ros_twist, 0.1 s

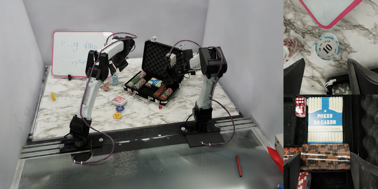R 361 -213 82, 57 64 -51, 74 -67 -1, 67. L 461 89 106, 49 36 -80, 57 -82 -2, 61. Camera -797 143 928, 77 -13 -63, -17 -99 0

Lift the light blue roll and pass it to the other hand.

right_twist: {linear: {x: 0.005, y: -0.007, z: -0.038}, angular: {x: 0.02, y: 0.12, z: 0.00}}
right_gripper: {position: 0.027}
left_twist: {linear: {x: 0.012, y: 0.008, z: -0.080}, angular: {x: 0.00, y: 0.00, z: 0.00}}
left_gripper: {position: 0.062}
